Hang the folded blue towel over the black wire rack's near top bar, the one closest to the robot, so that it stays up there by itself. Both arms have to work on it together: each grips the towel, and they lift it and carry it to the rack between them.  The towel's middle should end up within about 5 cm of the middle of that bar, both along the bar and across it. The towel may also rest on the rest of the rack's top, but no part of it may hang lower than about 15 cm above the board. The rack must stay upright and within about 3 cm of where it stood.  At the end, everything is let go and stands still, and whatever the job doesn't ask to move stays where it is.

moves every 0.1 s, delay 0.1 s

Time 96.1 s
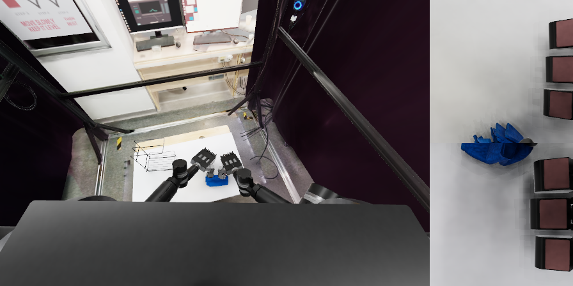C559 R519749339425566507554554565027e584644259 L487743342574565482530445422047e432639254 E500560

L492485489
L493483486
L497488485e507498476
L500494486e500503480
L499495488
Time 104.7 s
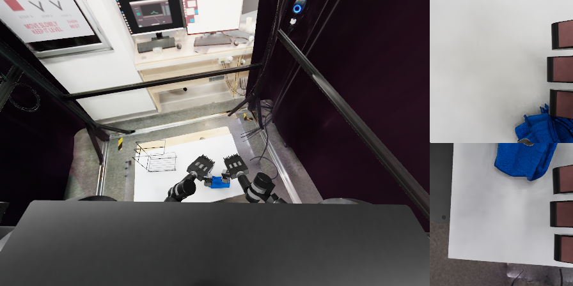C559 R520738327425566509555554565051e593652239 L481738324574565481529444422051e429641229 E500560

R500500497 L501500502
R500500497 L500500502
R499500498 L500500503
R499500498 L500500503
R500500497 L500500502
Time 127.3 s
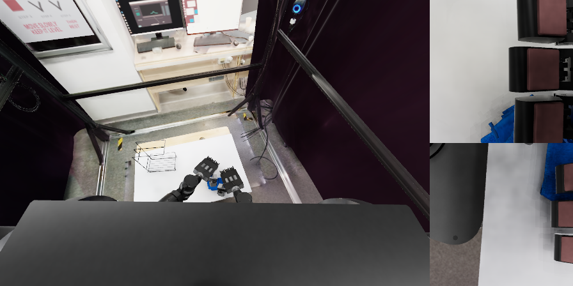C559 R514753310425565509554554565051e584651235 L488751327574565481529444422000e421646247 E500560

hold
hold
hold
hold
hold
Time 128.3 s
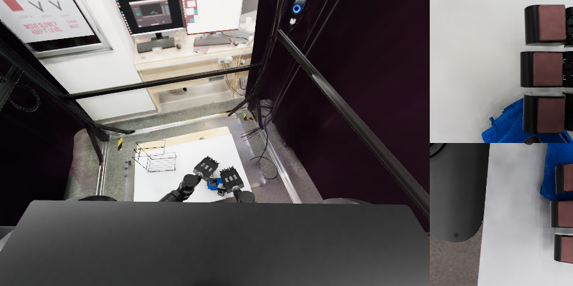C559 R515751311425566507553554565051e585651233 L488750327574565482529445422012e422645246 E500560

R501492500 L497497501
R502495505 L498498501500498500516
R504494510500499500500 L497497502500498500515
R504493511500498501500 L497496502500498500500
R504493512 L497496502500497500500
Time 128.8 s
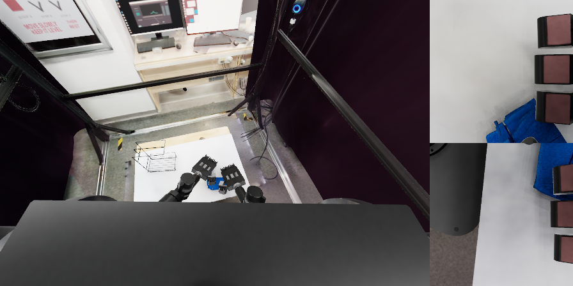C559 R516747313425566505552554566051e588651232 L486748328574565484532445423030e424645243 E500560

R503496507 L499498501
R501498508500499500500 L499499501500499500514
R501499512 L499498502500499500514
R502499513500499500500 L499498502500498500500
R502499512e506501513 L498499501
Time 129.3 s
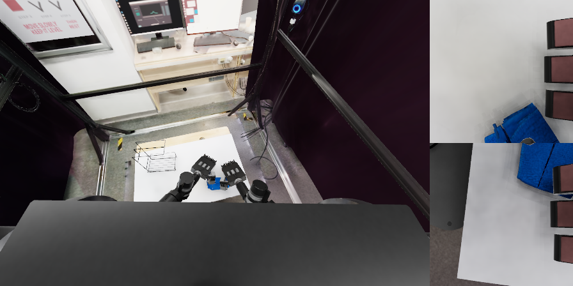C559 R517745319425566503550555567051e590652235 L485747329575565487535445424043e425644242 E500560

R502499511e506501513 L499499501
R502499508501499500500 L499499501500499500500
R501500507500498500500 L499499501500498500508
R500501508 L500500501500499500508
R500501508
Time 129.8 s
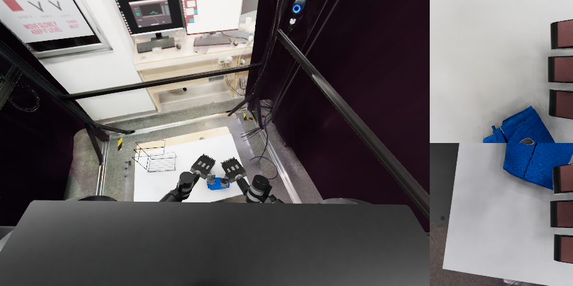C559 R518745323425566501549555568051e592652240 L484747329575565489537445425050e426643242 E500560

R500501506500499500500 L500500501500499500500
R500500506
R500500506500499500500
R500501505
R500501504 L499500501
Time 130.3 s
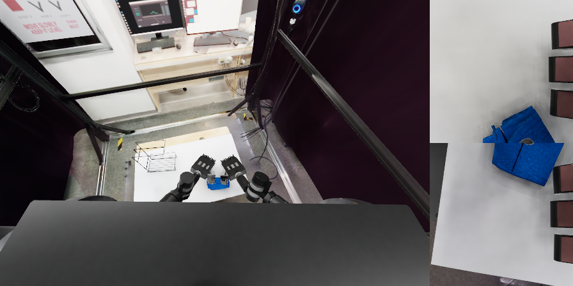C559 R518746327424566500548555569051e591651244 L484747330575565489537445425050e426643242 E500560

R500500504500499500500 L499500501500499500500
R500500503
R501500503
R500501502
R499501502501499500500 L500500500500499500500
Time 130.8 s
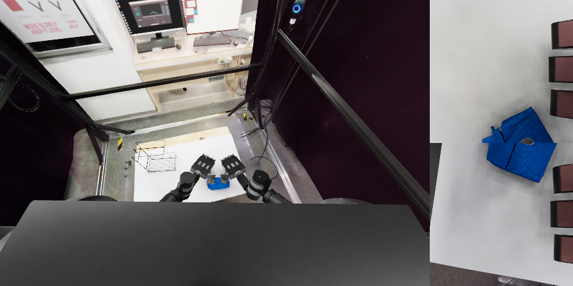C559 R518746329424566500547555569051e591651246 L484747330575565490538445425050e426643242 E500560

R499501502
R500501502 L500500500
R500501502 L500501500
R500501502
R499501502
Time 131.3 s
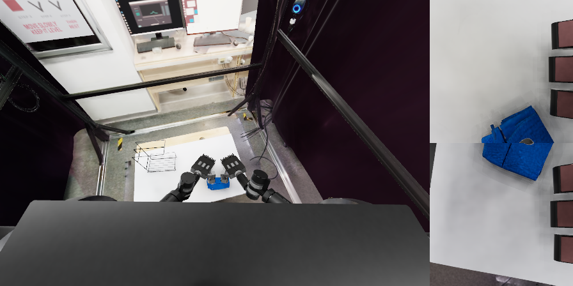C559 R518747330424566500547554570051e591651247 L484747330575565490538445426050e426643243 E500560

R499501502500499500500
R500500502 L501501500
R500501502 Le494503502
R500501502 L500500500500499500500
R499500502
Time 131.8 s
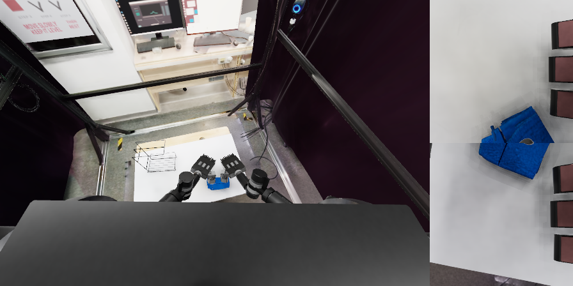C559 R518747331424566499546554570051e590651248 L484748330575565491539445426050e425644243 E500560

hold
hold
hold
hold
hold
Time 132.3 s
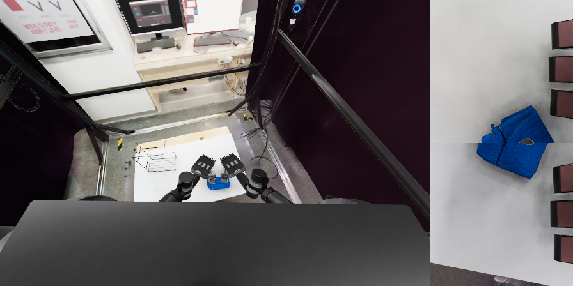C559 R518747331424566499546554570051e590650248 L485748330575565491539445426050e425644243 E500560

hold
L497498495500501500500
L495497490499503500500
R500500500499501500500 L496498488499502499500
L497499488499501499500
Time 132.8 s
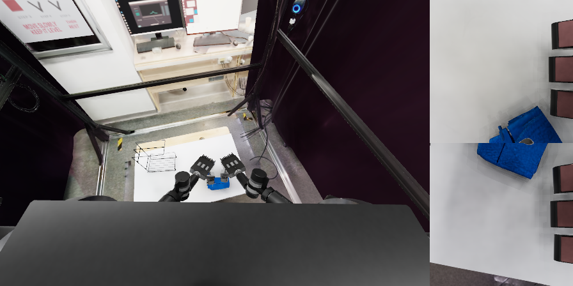C559 R518747331425566499546554570051e590650248 L483747327575565488537445425050e426643239 E500560

R500500500500501500500 L496500487500502500500
R500501500 L497499486500502500500
R500501500500502500500 L497500486
L498500490500501500500
R500501499 L499501490
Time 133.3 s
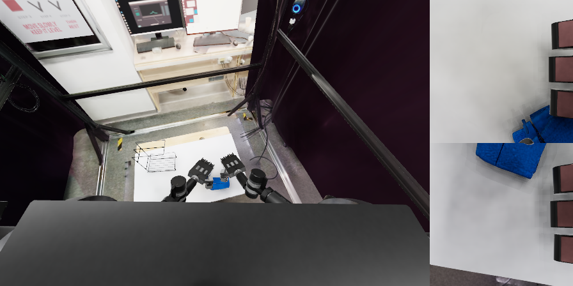C559 R518748331424566500548554569051e589650248 L481746321575565486534444424050e427643231 E500560

R499501500 L499501487500502500500
L500501486
R499501500500502500500 L499501486499502500500
L499501487
R497501500 L501502490e492504493
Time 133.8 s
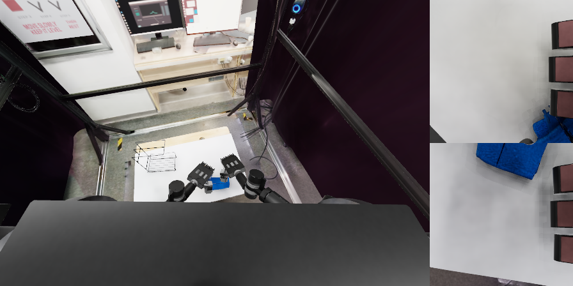C559 R517748331424565501549555568051e587650248 L481747314574565483531444423050e426643226 E500560

R497502500500501500500 L502503491500501500500e490505495
R497502500 L500503492501503501500
R497502500500501500500 L501502492
R497501500 L501502492
R498500500 L501502494
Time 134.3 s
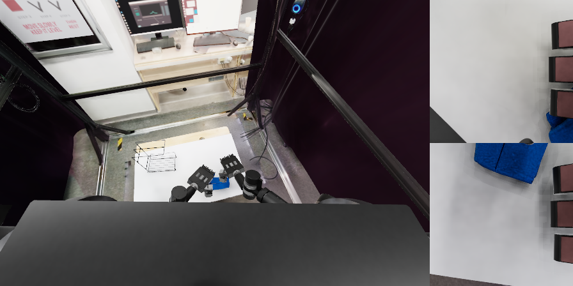C559 R516749331424565502550555567051e585649249 L482748309574565482530444423050e422644224 E500560

R498501500500501500500 L501503496
R497502499 L502503497
R496502499501501500500 L502503497
R497502500 L502503497
R497501500e498498506 L502503498
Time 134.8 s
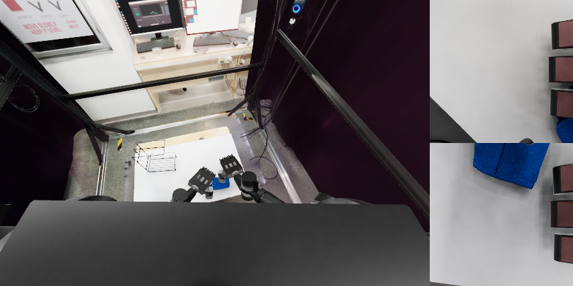C559 R515750330424565504551555567051e583649250 L482750307574565482530444423050e420645223 E500560

R497501500 L502502498
R498500501
R498500500 L501501499
R498501500 L501502499
R498501500 L501502500
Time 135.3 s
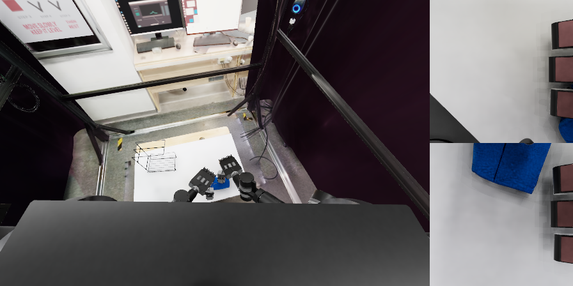C559 R514751330424565504551555567051e582648251 L483751306574565482530444423050e418646224 E500560

R498501500 L501502500
R498501500
R498501500 L500501500
R498501500 L501502499
R498500500
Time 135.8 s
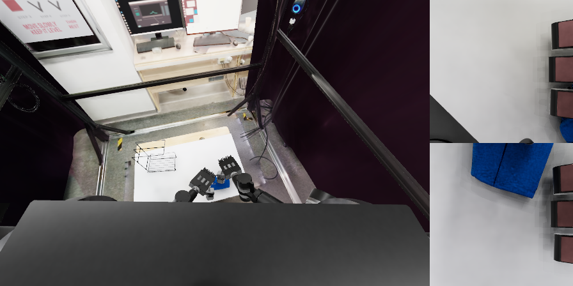C559 R513752330424565504551555567051e581647252 L484752306574565482530444423050e417647226 E500560

R498501500 L500501500
R498501499 L500502500e492504504
R498501499 L500502500e491504505
L500502500
R499500500 L500502500
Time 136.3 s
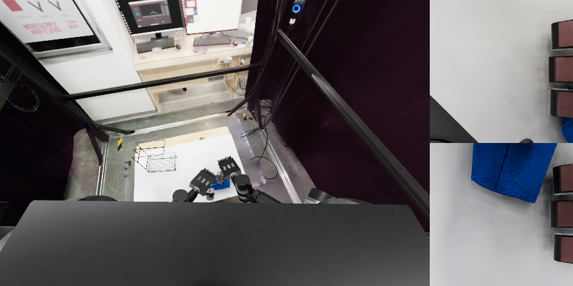C559 R512753329424565504551555567051e579647252 L484753306574565482530444423050e415648227 E500560

Re493498497
Re493498497
hold
hold
hold
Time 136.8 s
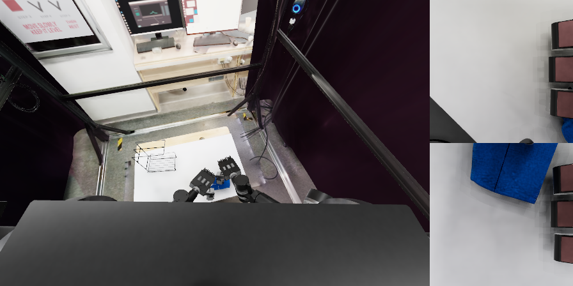C559 R512753329425565504551554567051e578647252 L484753306574565482530444423050e414649228 E500560

hold
hold
hold
hold
R499500498500502500500 L500501500501501500500
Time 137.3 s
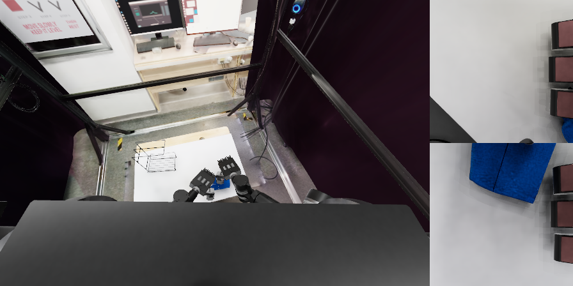C559 R512752329425565504551554567051e578647251 L484753306574565482530444423050e414649228 E500560

R499500496 L500502500
R499498495
R500497496
R500496497
R500495498
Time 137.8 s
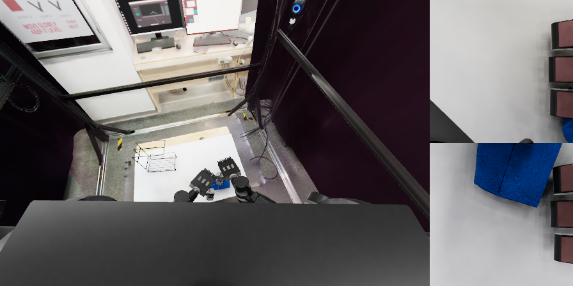C559 R512752327425566505552554566051e578647249 L484753306574565482529445422050e412649229 E500560

R500496498
R500496498
R500496498
R500497498
R500497499
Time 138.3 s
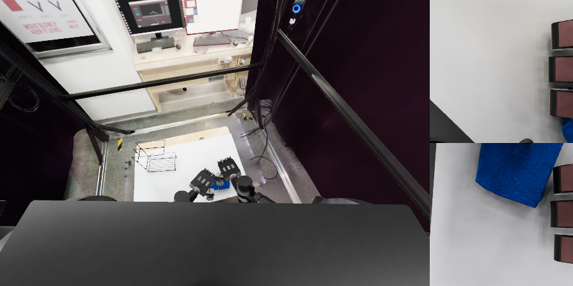C559 R511749326425566505552554566051e580648246 L484753306574565482529445422050e412649229 E500560

R500497499
R500498499
R500498499
R500498499
R500498499e505502502
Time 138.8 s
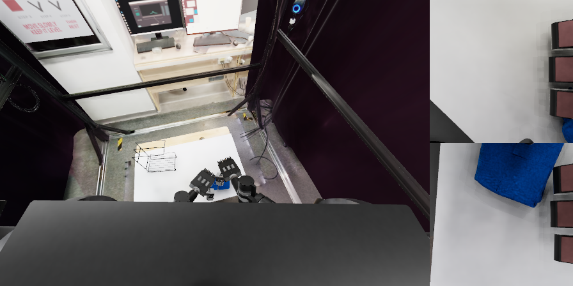C559 R511748326425566505552554566051e581649245 L484753306574565482529445422050e412649229 E500560

R500498499e506502502
R500497499
R500497499
R501498499
R500498499
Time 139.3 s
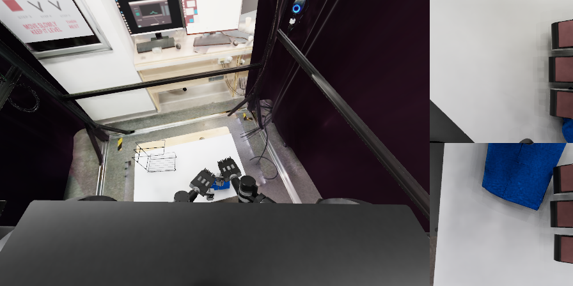C559 R511747325425565505552554566051e582649244 L484753306574565482529445422050e412649229 E500560

R500498499
R500498499
hold
hold
hold
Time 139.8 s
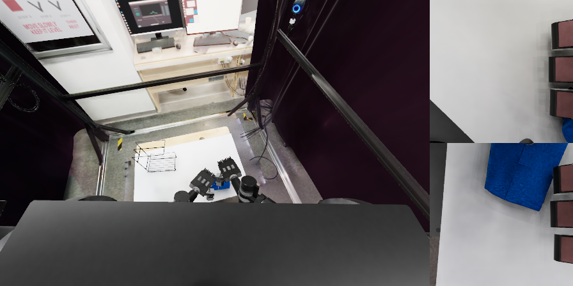C559 R511746324425565505552554566051e583650243 L484753306574565482529445422050e413649229 E500560

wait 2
R505499497500501500500 L500496500
R510499493 L500493501499500501500
R511500493500501500500 L501493500
R508501491 L503495499
R505501488500501500500 L502496501
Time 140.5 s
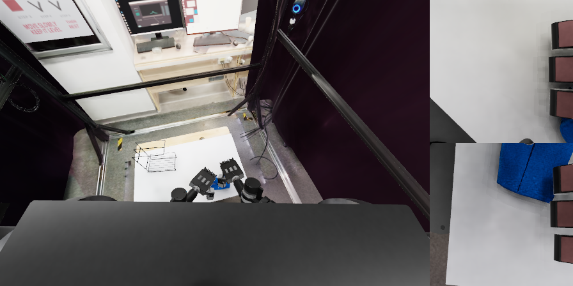C559 R515746322425565507553554565051e586651240 L484751307573565481530444422050e418647226 E500560

R505501487500502500500 L502496502
R505501487 L502496502
R503500492 L501498501
R501502492 L502499502
R500503489 L503500503
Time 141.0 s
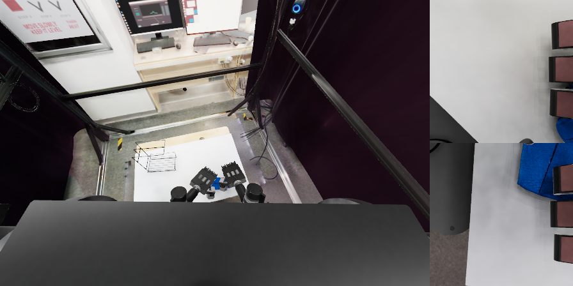C559 R517746316425565508554554564051e588652234 L485750307573565481530444423050e421645225 E500560

R501503487 L503500504
R501503487 L502499503
R499506489 L503501504
R497508491 L504503504
R498505495 L501501503
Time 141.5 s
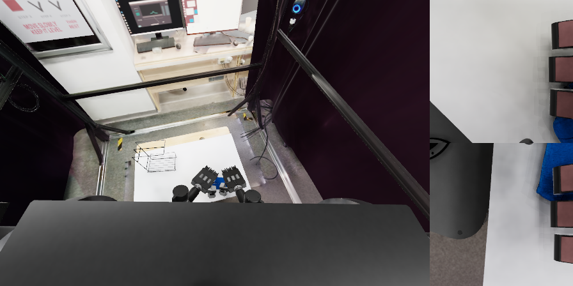C559 R517749310425565508554554564051e589652231 L486750309573565481530444423050e421646228 E500560

R499504498 L500502502
R499505499 L501505501
R499504499 L500505501
R500504499 L500504500
R500503495 L500503496
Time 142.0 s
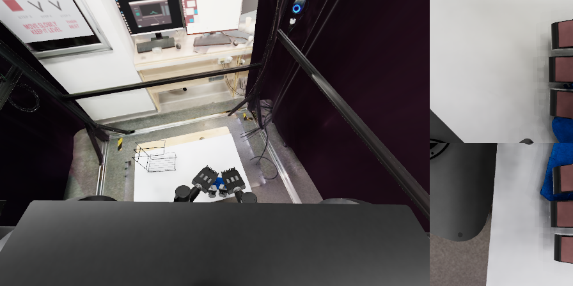C559 R516752309425565508554554564051e587651232 L487752310574565481530444423050e417648231 E500560

R500502492 L500501493
R500501495 L500500495
R500500495 L500501495e494502498
R500500493 L500501493e493503497
R500501493 L499500493
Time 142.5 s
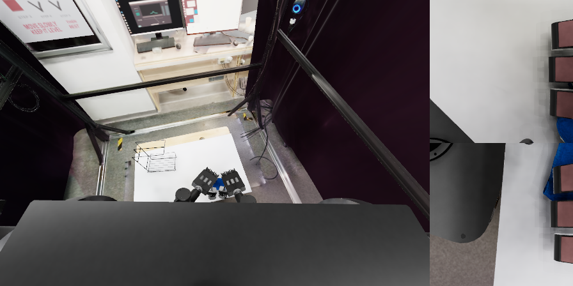C559 R516752306425565508554554564051e587652231 L487753307573565481530444422050e415649231 E500560

R499501494 L500500494
R500500497 L500500497
R500500497 L500500497
R500500495 L500500495
R500500495 L500500495
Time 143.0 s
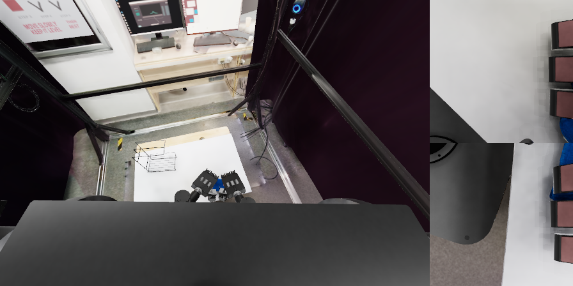C559 R516752303425565508554554564051e588652229 L487753305573565481530444422050e414649229 E500560

R500500496 L500500496
R499500497 L500500497
R499500497 L500500497
R500500497 L500500497
L500500498
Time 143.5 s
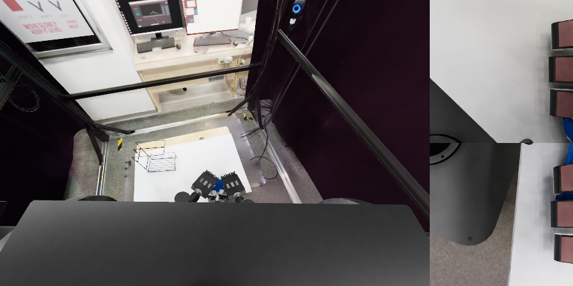C559 R516753301425565508554554564051e588652228 L487753303573565481530444422050e413649228 E500560

R500500498 L500500498
R500500498e496498495 L500500498
R500500498e496498495 L500500497e494502501
R500500497 L500500497e494502500
R500500497 L500500498
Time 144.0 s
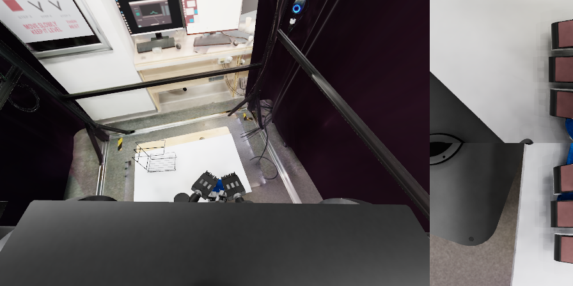C559 R516753300425565508554554564051e587651226 L486753301573565481530444422050e412649227 E500560

R499500497 L500499498
R500500498 L500499498
R500500498 L500500498
R500500497 L500500497
R500499497 L500500497
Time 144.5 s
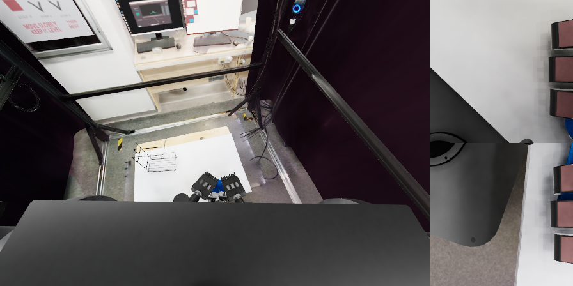C559 R516753299425565508554554564051e587651225 L486753300573565481530444422050e412650227 E500560

hold
hold
hold
hold
R500492500 L498492500
R501485500 L496484500501500499500
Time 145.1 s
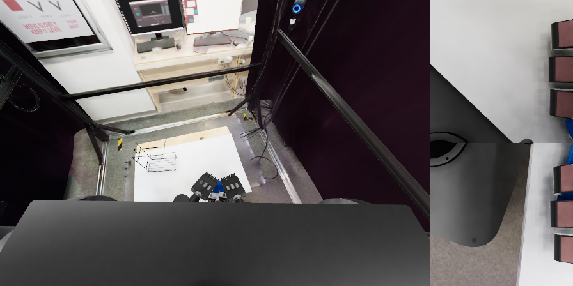C559 R516752299425566508554554565051e588651224 L486752300573566481529445422050e413648225 E500560

R502479500 L496478499500498498500e547471467
R502475501 L496474501
R501474507500501500508 L499474502498498499508e550466485
R501474512499501500508 L500474510499499500508
R499481513499501501505 L501482513500500500506
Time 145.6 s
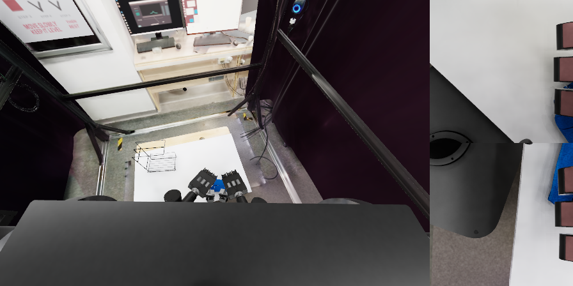C559 R517739301426567508555553565059e590651218 L484739303574565482529445422058e433636213 E500560

R500491512 L503490512
R500493512e505503510 L501493513
R500493512e505503511 L500493513
R500493512 L500493511
R500496512 L501496512
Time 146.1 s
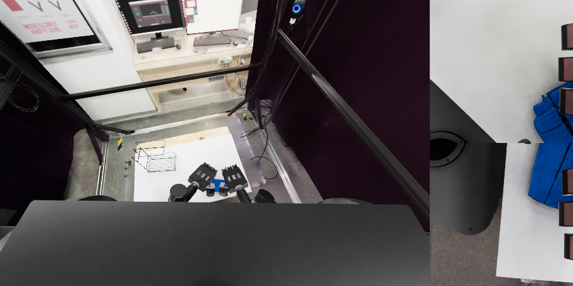C559 R517734307425566508555554564062e591651221 L485734309574564481529444422062e437634216 E500560

R501498514 L501498514
R501498514 L500497514
R500498514 L500497514
R500498514 L501498514
R500498508 L501498508
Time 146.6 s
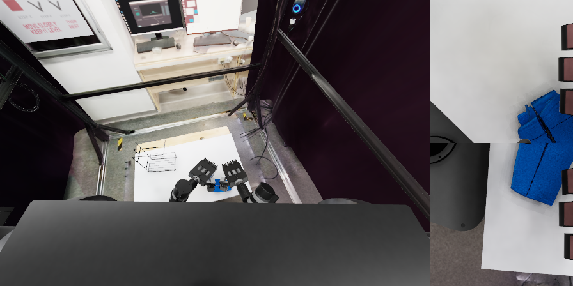C559 R517733314425566508555554564062e591652227 L485733316574565481529444422062e437635221 E500560

R500499508 L500499508
R501500511 L500500511
R501499511 L500499512
R500499510 L501499511
R500500509 L501500510
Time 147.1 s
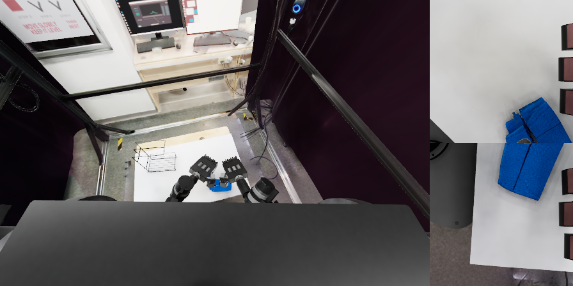C559 R518733320425566508555554564062e591652231 L486733321574565481529445422062e437635226 E500560

R500500509 L500500509
R500500508 L500499508
R500499505 L500499505
R500499504 L500500504
R500500505 L500500505
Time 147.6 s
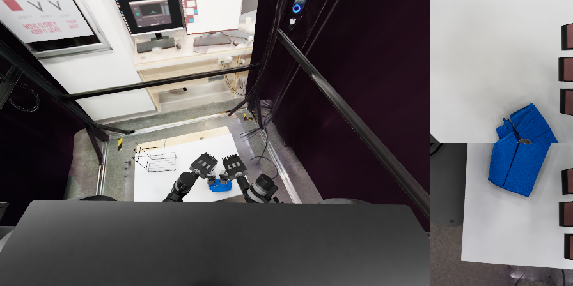C559 R518733323425566508555554564062e591652234 L486733325574565481529445422062e437636229 E500560

R500500505 L500500506
R500500505 L500500505
R500500505 L500499504
R500499504 L500499504
R500499503 L500500504
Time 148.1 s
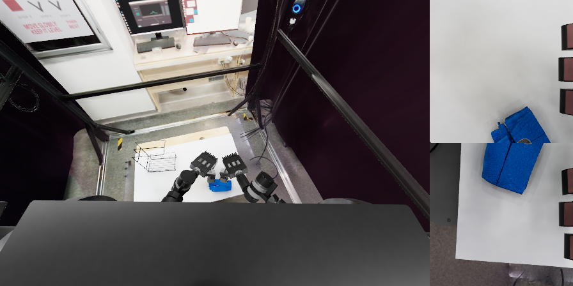C559 R518733326425566508555554564062e590652237 L486733327574565482529445422062e437636232 E500560

R500500503 L501500504
R500500503 L501499503
R500500503 L500499503
R500500503 L500500503
R500499502 L500500502
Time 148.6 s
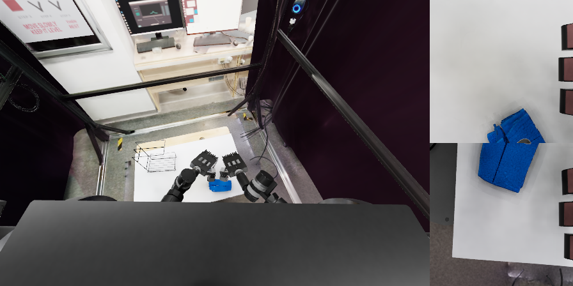C559 R518733327425566508555554564062e590652238 L486733329574565481529445422062e437636233 E500560

R500499502e504501505 L500500502
R500500503e504501506 L500500503
R500500503 L500500503
R500500502 L500499502
R500500502 L500499502
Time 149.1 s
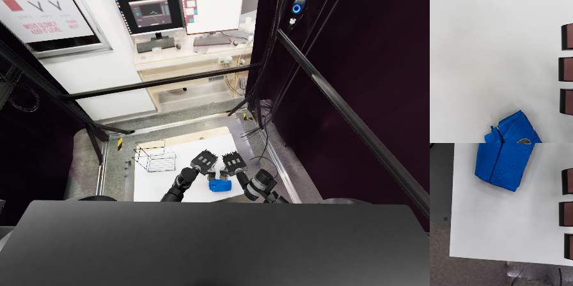C559 R518733329425566508555554564062e591652240 L486733330574565481529445422062e437636235 E500560

R500500503 L500500503
R500500503 L500500503
hold
hold
hold
